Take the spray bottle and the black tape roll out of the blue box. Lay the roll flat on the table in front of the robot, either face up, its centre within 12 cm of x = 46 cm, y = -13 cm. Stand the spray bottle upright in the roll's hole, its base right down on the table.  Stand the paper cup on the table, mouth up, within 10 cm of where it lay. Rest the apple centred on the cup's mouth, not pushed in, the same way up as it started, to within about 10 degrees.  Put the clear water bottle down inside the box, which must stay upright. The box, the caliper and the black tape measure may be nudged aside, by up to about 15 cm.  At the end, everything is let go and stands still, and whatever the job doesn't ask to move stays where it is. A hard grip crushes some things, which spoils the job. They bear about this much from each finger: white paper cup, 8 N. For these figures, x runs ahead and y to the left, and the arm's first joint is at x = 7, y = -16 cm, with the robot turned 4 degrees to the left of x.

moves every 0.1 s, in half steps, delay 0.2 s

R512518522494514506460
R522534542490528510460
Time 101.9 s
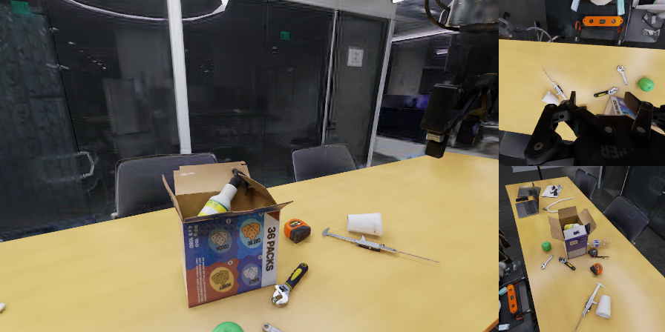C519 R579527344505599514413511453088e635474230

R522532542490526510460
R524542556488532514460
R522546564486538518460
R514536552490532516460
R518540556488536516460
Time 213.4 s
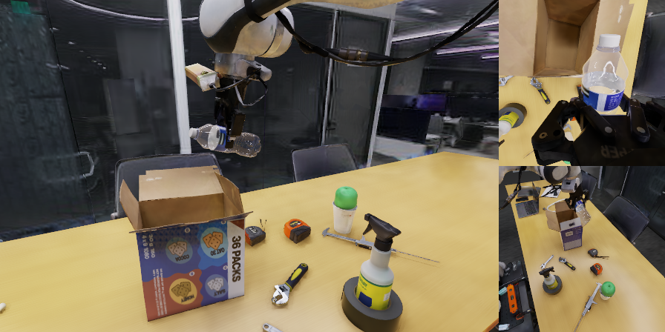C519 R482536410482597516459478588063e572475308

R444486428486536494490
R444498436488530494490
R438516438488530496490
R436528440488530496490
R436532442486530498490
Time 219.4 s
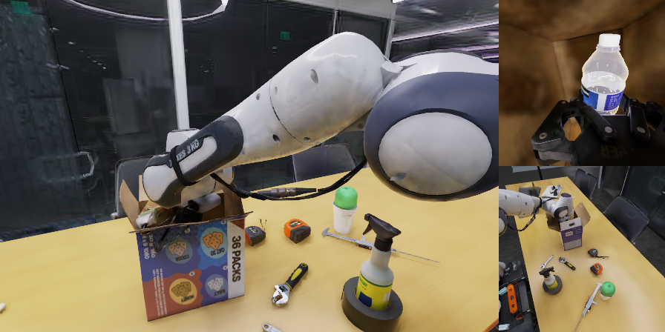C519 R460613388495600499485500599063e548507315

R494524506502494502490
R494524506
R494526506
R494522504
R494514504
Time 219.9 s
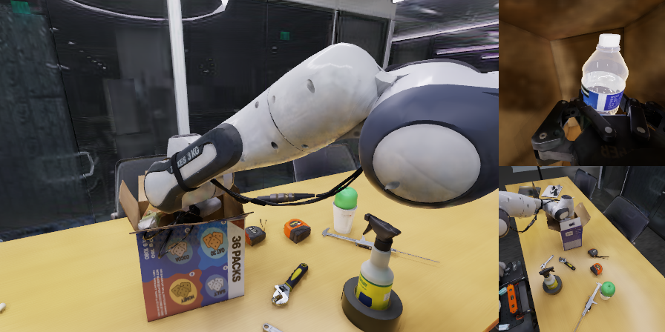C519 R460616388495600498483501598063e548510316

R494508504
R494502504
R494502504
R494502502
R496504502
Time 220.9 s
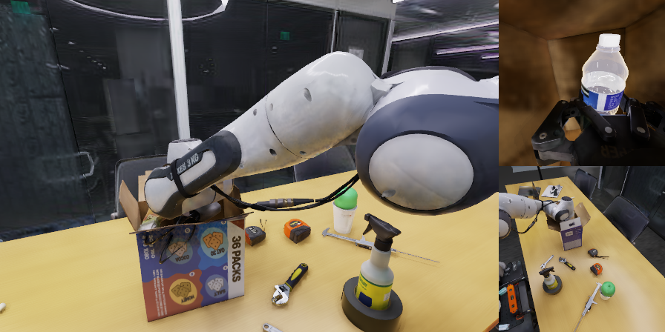C519 R459619389494600499481500598063e548511316

hold
R500498500500498500514
R500496500500498500509
R500496500500500500509
hold
hold
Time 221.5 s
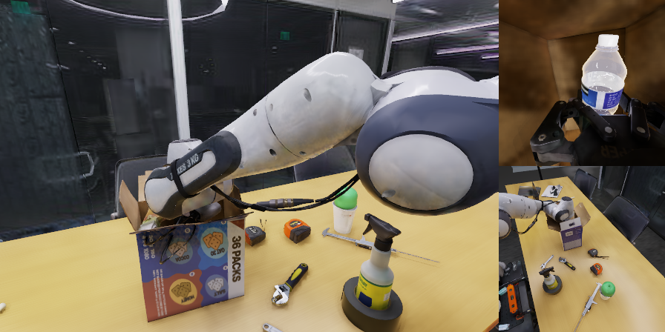C519 R459619389494600499481499598068e548511316

hold
R502472496500504500500
R502444494500508500500
R504404488500516500500
R508372482498522498500
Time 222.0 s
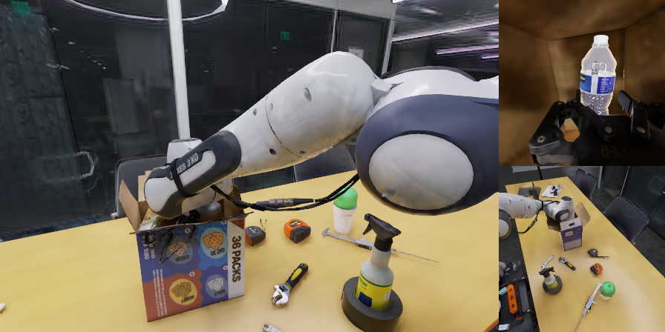C519 R458618389494600500481499598072e548510316

R516346474498528496500
R524334468498530494500
R530332466498532492500
R534338464498532490500
R538342468498528490500
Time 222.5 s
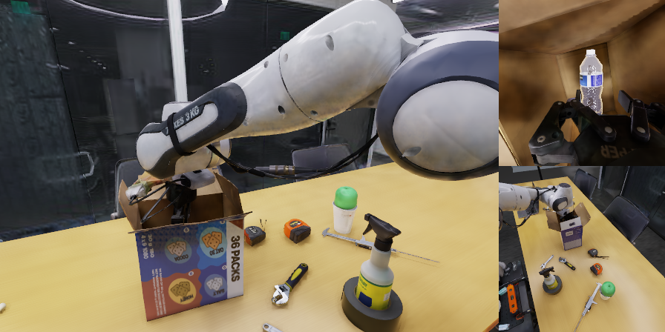C519 R455594388490599500492499600072e551501313

R536346472500524490500
R534346478502516490500
R530344480502512488500
R528344482504510488500
R524344484504510490500
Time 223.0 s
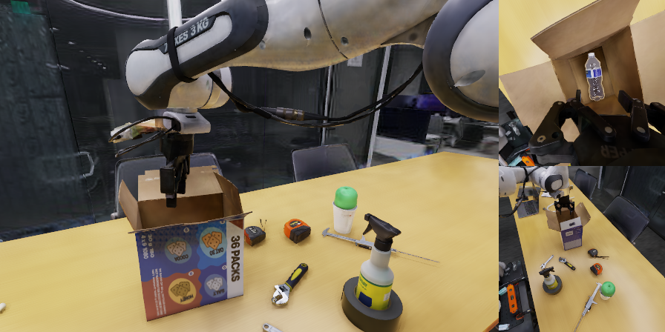C519 R456564383489599499503501600072e556490309

R522394492504508490500
R520442500504508490500
R520484508504508490500
R520506510504510490500
R518510510504510490500
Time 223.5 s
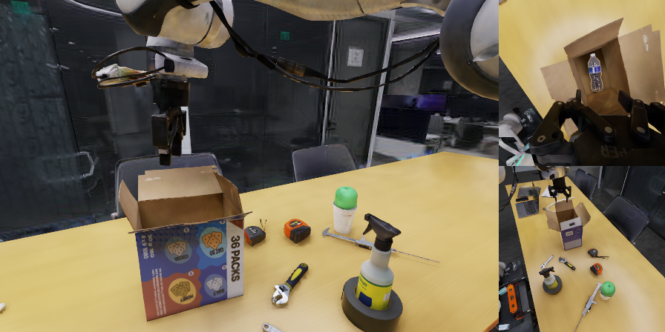C519 R457540379489599499503501600072e559487309

R518508510504510490500
R514504506504506492500
R508498504502504494500
R504496502
R500496500
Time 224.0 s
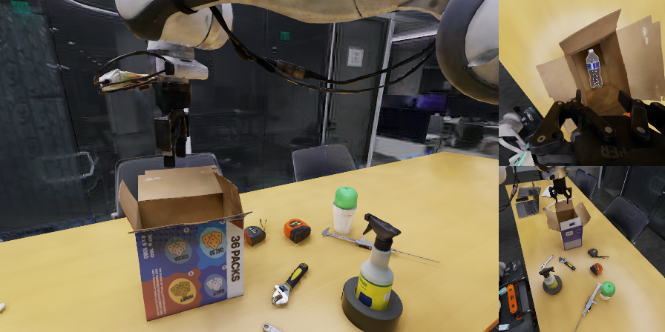C519 R459542381493600500506500600072e558487309

hold
hold
hold
hold
hold
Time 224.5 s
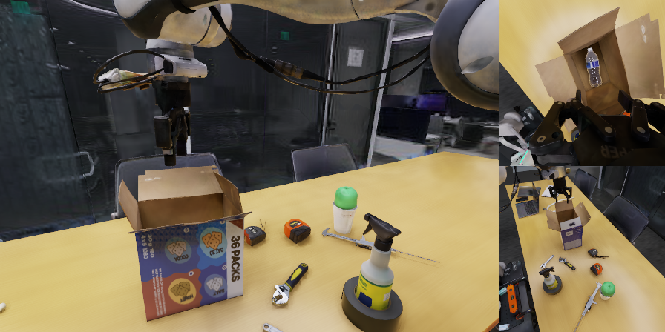C519 R459541381494600501507500600072e558488309

hold
hold
hold
hold
hold
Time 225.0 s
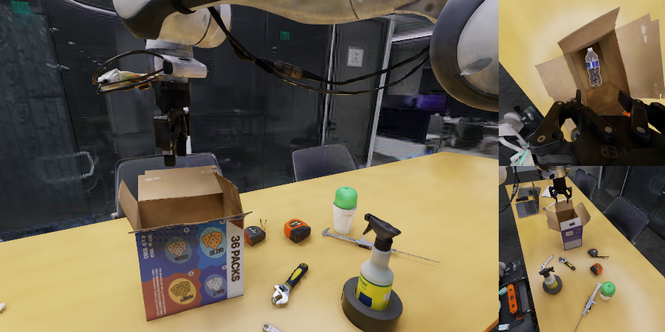C519 R459541381495600501507500600072e557488309

hold
hold
hold
hold
hold
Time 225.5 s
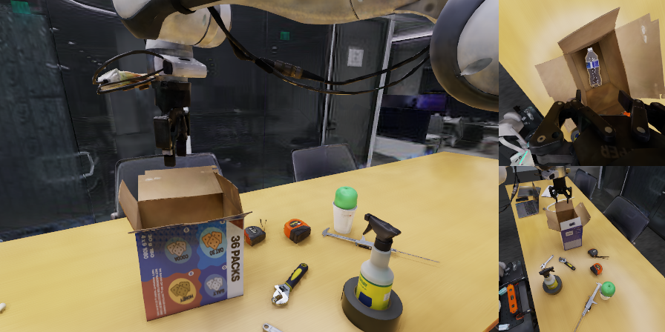C519 R459541381495600501507500600072e557488309

hold
hold
hold
hold
hold
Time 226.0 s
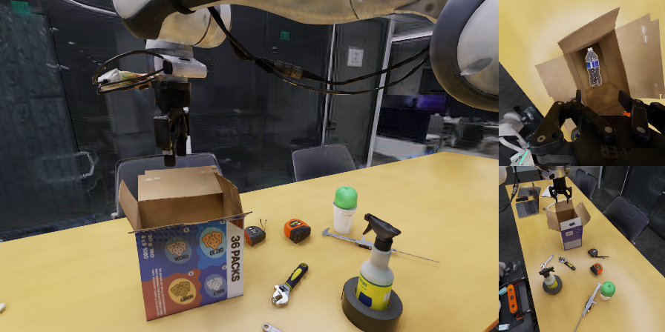C519 R459541381495600501507500600072e557488309

done
